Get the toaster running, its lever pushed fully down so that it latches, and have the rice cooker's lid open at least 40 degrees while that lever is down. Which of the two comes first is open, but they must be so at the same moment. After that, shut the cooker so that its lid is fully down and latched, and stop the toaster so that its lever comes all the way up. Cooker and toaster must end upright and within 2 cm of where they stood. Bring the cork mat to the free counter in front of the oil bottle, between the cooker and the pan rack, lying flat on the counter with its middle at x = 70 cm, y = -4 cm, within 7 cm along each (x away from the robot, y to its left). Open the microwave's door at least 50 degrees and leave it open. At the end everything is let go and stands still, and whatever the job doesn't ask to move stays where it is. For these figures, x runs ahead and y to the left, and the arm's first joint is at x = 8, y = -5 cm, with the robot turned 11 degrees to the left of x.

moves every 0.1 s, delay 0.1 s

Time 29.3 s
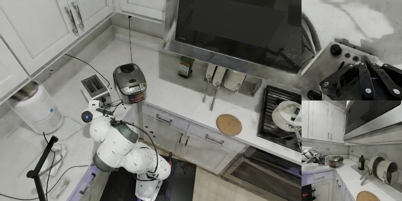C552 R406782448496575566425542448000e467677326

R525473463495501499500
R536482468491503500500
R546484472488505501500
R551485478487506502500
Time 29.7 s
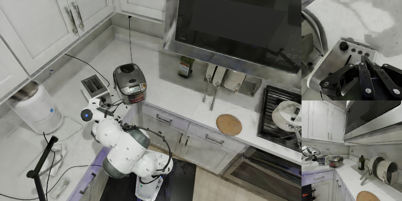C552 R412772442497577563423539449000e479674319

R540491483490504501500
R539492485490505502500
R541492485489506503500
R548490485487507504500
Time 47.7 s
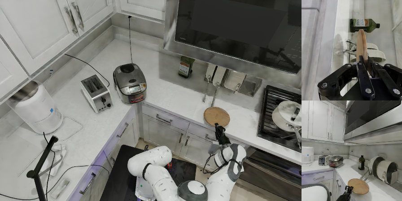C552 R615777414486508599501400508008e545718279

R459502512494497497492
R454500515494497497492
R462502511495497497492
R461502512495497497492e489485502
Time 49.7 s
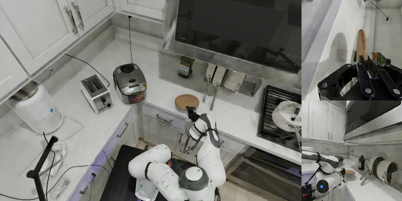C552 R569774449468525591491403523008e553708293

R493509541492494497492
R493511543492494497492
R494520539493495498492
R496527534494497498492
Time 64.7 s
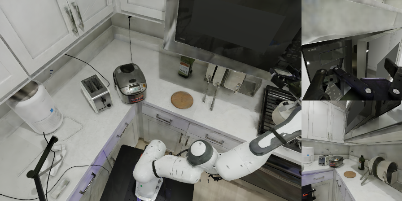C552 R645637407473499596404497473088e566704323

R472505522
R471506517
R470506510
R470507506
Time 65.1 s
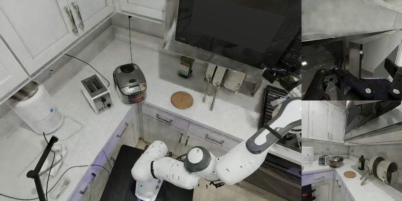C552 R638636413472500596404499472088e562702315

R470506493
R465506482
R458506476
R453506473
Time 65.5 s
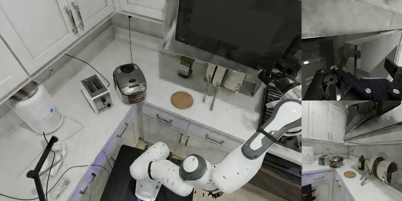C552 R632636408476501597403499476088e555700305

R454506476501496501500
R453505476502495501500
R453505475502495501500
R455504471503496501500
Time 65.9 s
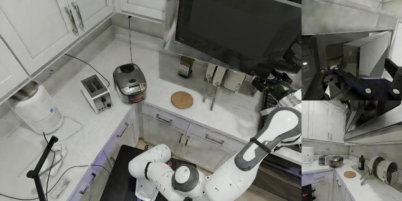C552 R622636399475502597403500475088e547700294

R456504466503496502500
R455504464502496502500
R455504464502496502500
R464503474502497503500
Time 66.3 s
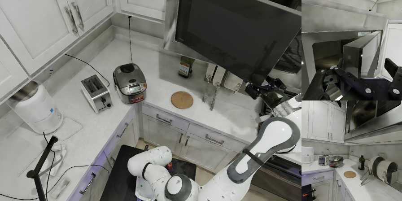C552 R611636389473502596404501473088e539703285

R463502476502497503500
R461502476502496504500
R456502474502496504500
R464502478502497504500
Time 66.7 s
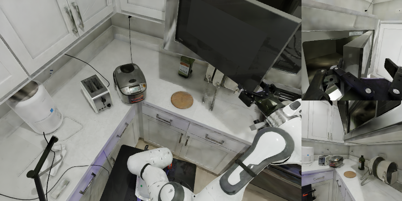C552 R602636381471502596404502471088e532705279

R460502477502497503500
R458502477501497503500
R453501475501496503500
R461501481501497503500
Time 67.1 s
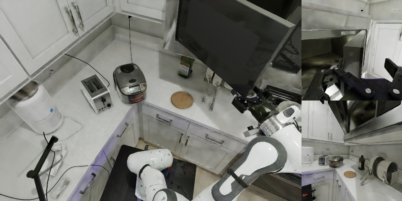C552 R593637374469502595405502469088e526708274

R459501481502497504500
R456501482502497504500
R451501480502496504500
R459502484502497503500
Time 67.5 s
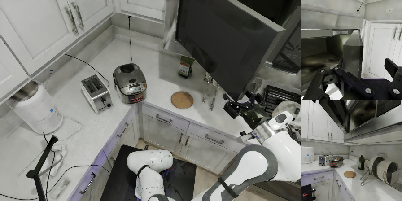C552 R583636368467502595405501467088e519712270

R457502484501497503500
R454502485501497503500
R449501484501497504500
R458501488502497503500
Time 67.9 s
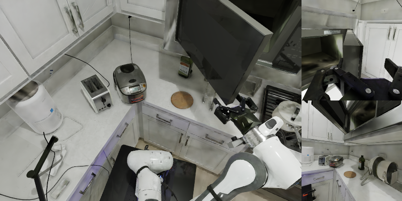C552 R572636363465502594406502465088e513715266

R456501488502497503500
R454502488502497503500
R455502489501497504500
R451502489501497504500
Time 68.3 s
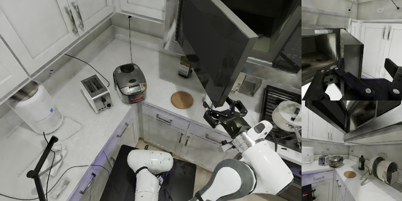C552 R561636359464502593407502464088e507719264

R449502489501497503500
R449502491501497503500
R451502492501497503500e460512497
R469502487501498504500e467506499
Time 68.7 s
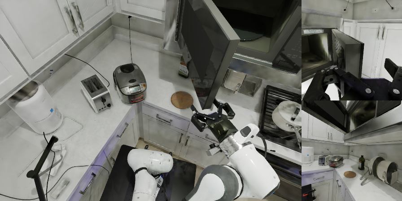C552 R548636356461502592408502461088e500723262

R488502482501499504500
R503501477501500503500
R509500475502499503500
R512498475502498503500e498495502
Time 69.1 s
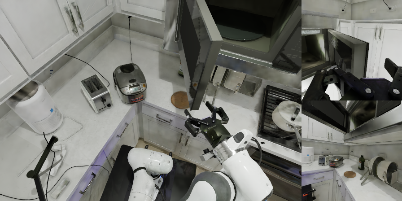C552 R544637351462502592408501462088e494725262

R511498478501498503500e497493503
R507497485
R506495489
R505494492
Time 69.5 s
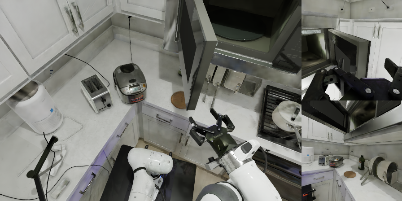C552 R547638344460500592408500460088e495725261

R506494493
R507494494e494485506
R507495494e494485506
R507494494
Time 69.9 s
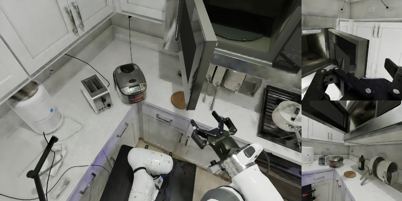C552 R548638341460500592408500460088e495725262

R506494496
R504494498
R503494500
R502494502
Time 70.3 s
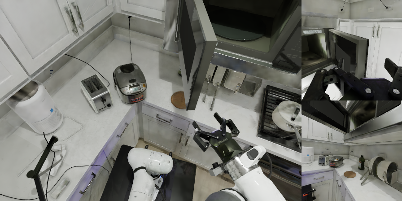C552 R549638339460501592408500460088e496724262

R502495502
R502496502
R502498502
hold
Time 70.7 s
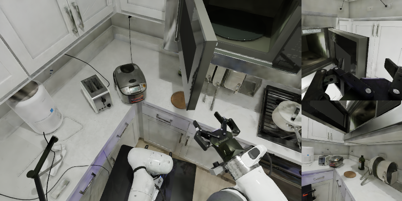C552 R549636340459500591409498459088e495722263

hold
hold
hold
hold
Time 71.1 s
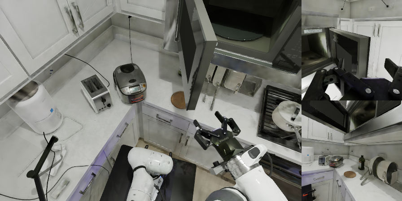C552 R550636340461500592408499461088e494721263

hold
hold
hold
hold
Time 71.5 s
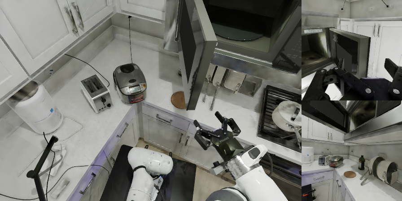C552 R550636340461500592408499461088e494721263

hold
hold
hold
hold
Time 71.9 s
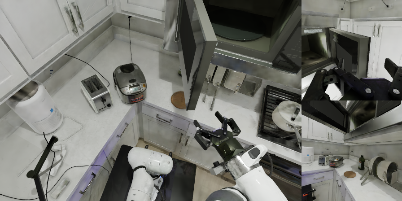C552 R550636340460500592408499460088e494721263

hold
hold
hold
hold
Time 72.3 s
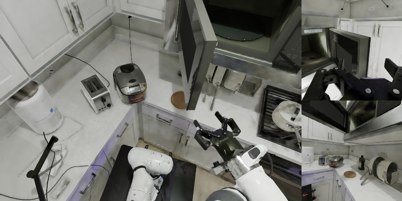C552 R550636340460500592408499460088e494721263

done
